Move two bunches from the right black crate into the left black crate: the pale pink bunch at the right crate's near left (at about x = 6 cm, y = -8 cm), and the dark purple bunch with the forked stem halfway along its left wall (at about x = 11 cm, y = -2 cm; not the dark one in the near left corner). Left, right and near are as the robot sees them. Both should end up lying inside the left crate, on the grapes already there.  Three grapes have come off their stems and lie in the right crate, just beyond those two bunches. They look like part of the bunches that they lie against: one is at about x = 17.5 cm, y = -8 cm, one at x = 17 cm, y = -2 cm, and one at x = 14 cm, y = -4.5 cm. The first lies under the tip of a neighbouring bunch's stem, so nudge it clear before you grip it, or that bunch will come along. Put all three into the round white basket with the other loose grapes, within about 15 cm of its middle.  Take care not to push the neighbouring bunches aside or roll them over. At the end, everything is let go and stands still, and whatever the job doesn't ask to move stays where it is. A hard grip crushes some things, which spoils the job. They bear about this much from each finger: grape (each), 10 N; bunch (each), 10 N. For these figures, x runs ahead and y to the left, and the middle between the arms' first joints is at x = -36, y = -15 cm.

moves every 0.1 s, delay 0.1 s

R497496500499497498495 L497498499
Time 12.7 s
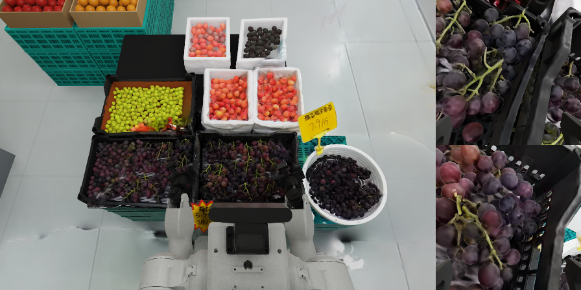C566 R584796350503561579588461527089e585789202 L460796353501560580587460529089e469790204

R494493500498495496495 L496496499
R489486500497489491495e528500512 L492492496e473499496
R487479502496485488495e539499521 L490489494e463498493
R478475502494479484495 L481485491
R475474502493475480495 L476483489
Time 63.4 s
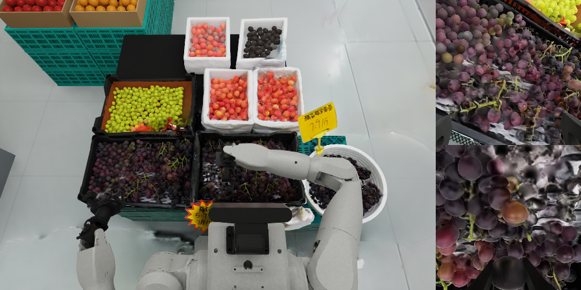C566 R513794357498599511400498505022e617735319 L388771314501560580587461528089e419755168

R581497497498504499500e566479467
R587499496498504499500e569477460
R594500496498504499500e570476452
R602499496498504499500e571475444
R609499495497505499500e571474436
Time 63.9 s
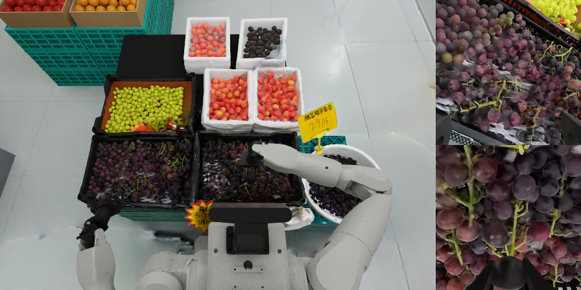C566 R542792355500600509400499509022e641728307 L388771314501560580587461528089e419755168

R611500494497505499500e567473432
R591499494498504500500e553478443
R593501492497504499500e550477440
R572502492497503499500e536483453
R576501493497504499500e534481452
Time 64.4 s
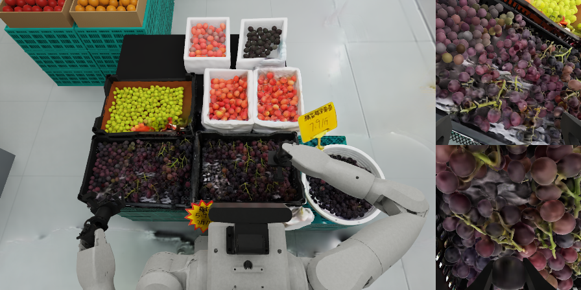C566 R573792354500600506401499513022e660721288 L388771314501560580587461528089e419755168

R551501495498503499500
R554503494498503499500
R562505494498502500500
R574511488498503500500
R584517484499505497500
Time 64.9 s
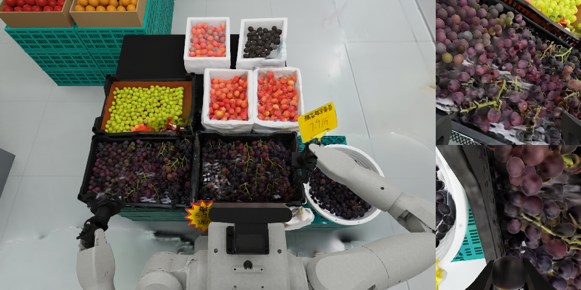C566 R600792351497600503401497516022e671713270 L388771314501560580587461528089e419755168

R576525476498504498500
R567531470497503498500
R559539467497502499500
R555543467498502499500
R549546472498502498500
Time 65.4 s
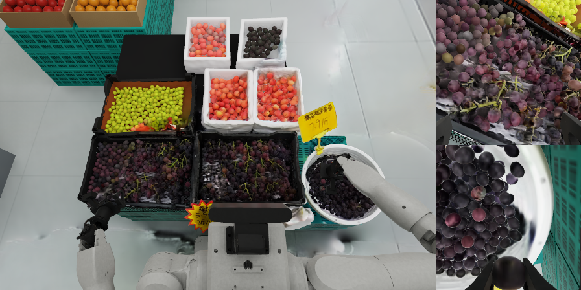C566 R633805340499600503402498521022e677706251 L388771314501560580587461528089e419755168

R542548476497501498500
R532550485
R522552491
R514551494
R509548495
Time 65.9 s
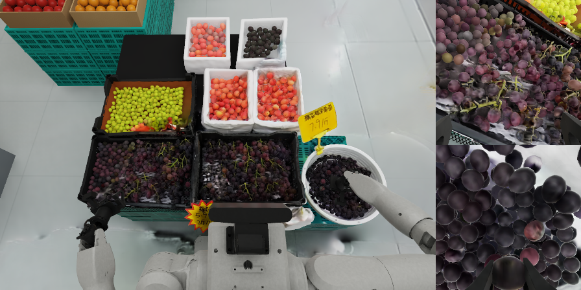C566 R650828332500600501403500523022e677709248 L388771314501560580587461528089e419755168

R505541496
R504535498e493522507
R501525498e495517504
R501523495
R502518492
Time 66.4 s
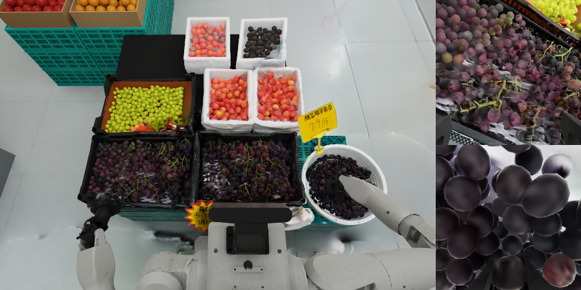C566 R652843333500600501403500523022e675717253 L388771314501560580587461528089e419755168

R500511494
R500504498500500500514
R502502499500500499511
R502502499500500499505
R501502499
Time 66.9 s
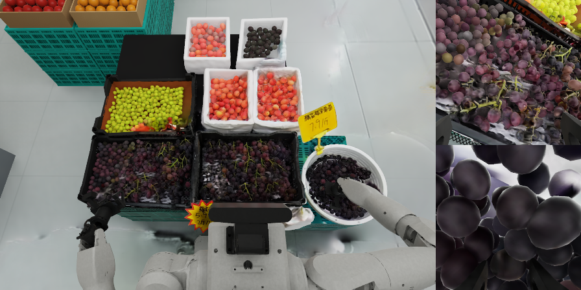C566 R652847330500600500403500523033e674719254 L388771314501560580587461528089e419755168

R501501499
R502501499
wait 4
R500496501
R500492500
R499482500
R495473500
R496458502500500501495
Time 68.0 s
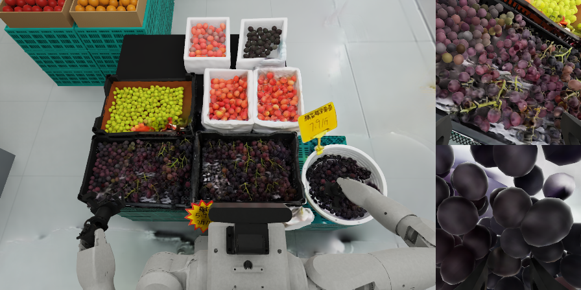C566 R651844330500600500402500522033e674717252 L388771314501560580587461528089e419755168

R494449502501500500495
R487443503501501500495
R482440504501502501495
R473443509501504501500
R467447515501507500500
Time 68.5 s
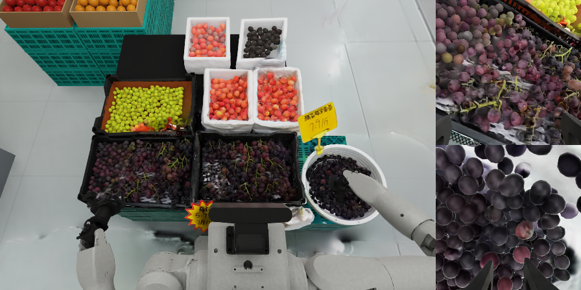C566 R646819331501600500403501525024e678707247 L388771314501560580587461528089e419755168

R458455522502510500500
R448460528502511501500
R440468531502512501500
R436472533503513501500
R432479528503512501500
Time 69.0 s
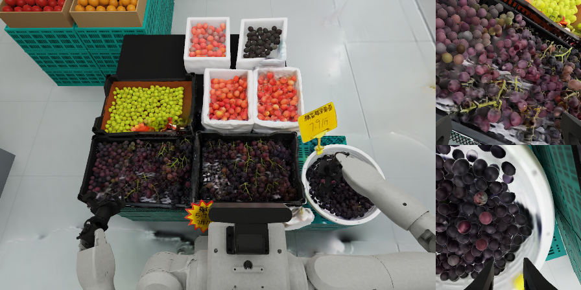C566 R626799343504600502411503546023e676709254 L388771314501560580587461528089e419755168

R429483523502511501500e480532541
R426489518501510501500e475536542
R422498511500511502500
R417506504499510502500
R413503506500509501500e459537549
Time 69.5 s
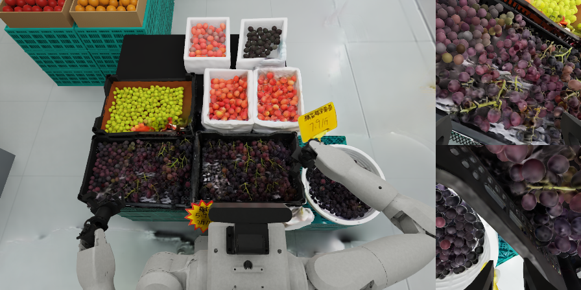C566 R596792355505600505423501564023e666722274 L388771314501560580587461528089e419755168

R412499510502510501500e453535552
R409499511502511500500e447532555
R405498512502512500500e440529558
R401497513502512500500e433524561
R395497513502513500500e426520562
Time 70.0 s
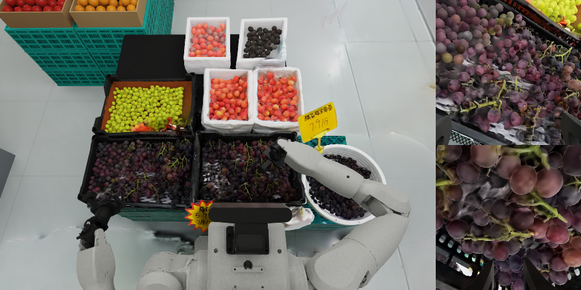C566 R565793359506600506434500575023e650734293 L388771314501560580587461528089e419755168

R390497514502514500500e418515564
R387498514502514500500e413510563
R384499513503515500500e407506561
R384502511503515500500e404504556
R385505509503515500500e402503551
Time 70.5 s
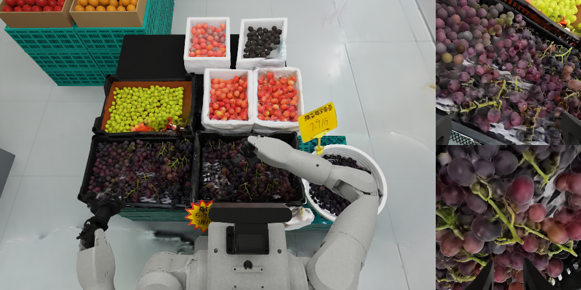C566 R536794364507600506446498584023e628739311 L388771314501560580587461528089e419755168

R395511506502516500500e407504541
R405517504502516499500e413506532
R423524502502517499500e427509522
R440529501502517499500e440512512
R462528499501514500500e460513504
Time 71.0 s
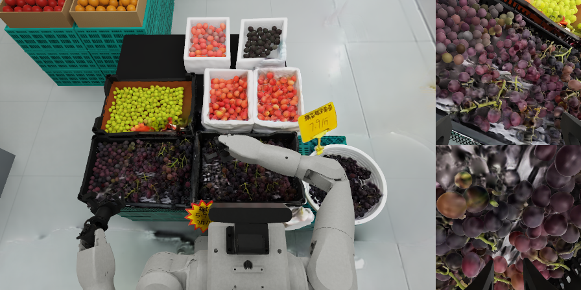C566 R509799367509599507464497593023e605741322 L388771314501560580587461528089e419755168

R482524498500510500500
R498517497499506500500
R505515500499505500500
R503508498
R501503497
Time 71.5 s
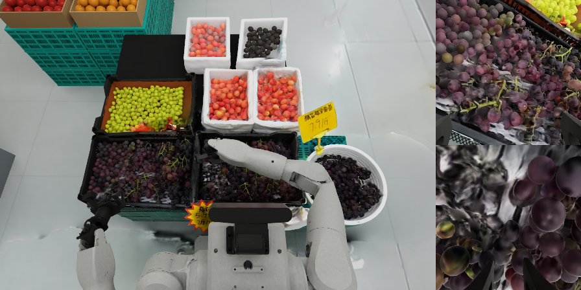C566 R501808367510599507477496597023e594749320 L388771314501560580587461528089e419755168

hold
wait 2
R500507500
R501515501
R502519500
R503521498
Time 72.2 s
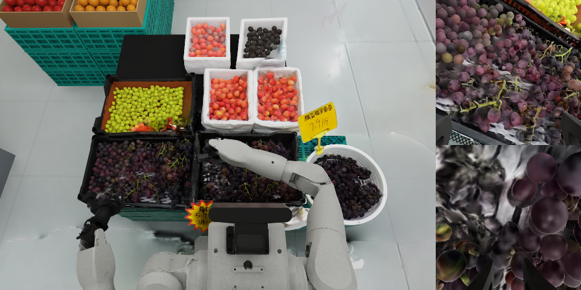C566 R502810368510599507478496597023e594751319 L388771314501560580587461528089e419755168

R501516497
R501511498
R500506499
R499503499
R499502499
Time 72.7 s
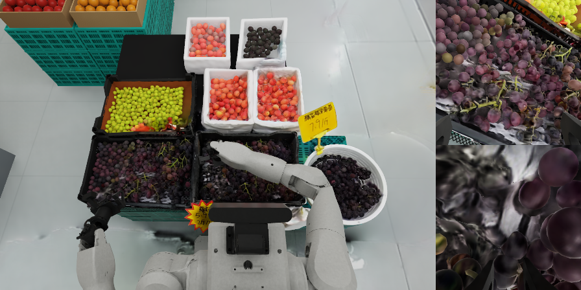C566 R503816367510599506478497598023e594754316 L388771314501560580587461528089e419755168

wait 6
R500505500
R500511501
R500513500
R501512498
R501508498
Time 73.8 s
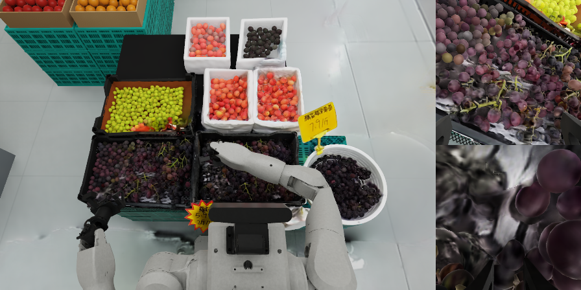C566 R503820368510599507477496597023e593755316 L388771314501560580587461528089e419755168

R501505499
R501505496498500499500
R501506494497501499500
R501506495
R502506494497500499500
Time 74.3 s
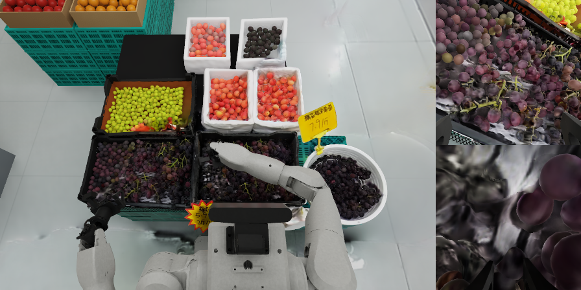C566 R503821368510599506478497597023e592756315 L388771314501560580587461528089e419755168

R502508494
R502509495e498508493
R503509495e499509493
R502510493
R503508494
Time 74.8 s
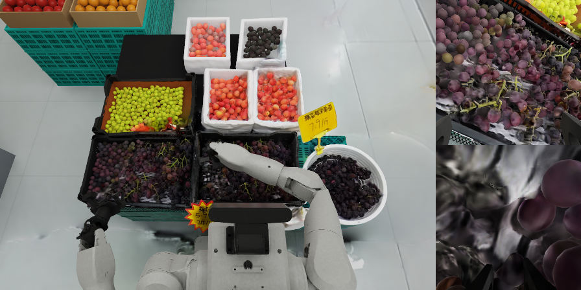C566 R502822368510599505477498597023e591758314 L388771314501560580587461528089e419755168

R502507494
R503508494
R503507494
R503507494
R502507494
R502507495
R502507495
R503507495498501501500
R503507495498501502500
R502506494498500503500
R501505494498499503500
R501504494498500503500
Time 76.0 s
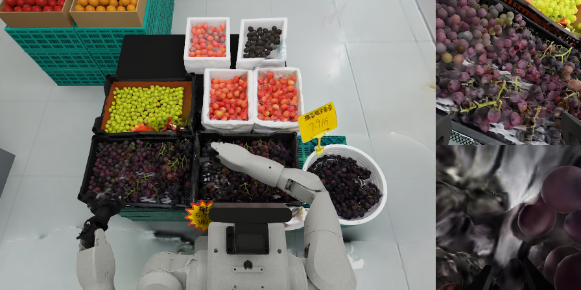C566 R501823368507600504478498597023e591759312 L388771314501560580587461528089e419755168

R502503495498500503500
R502503495
R503503496
R502503496
R502502497
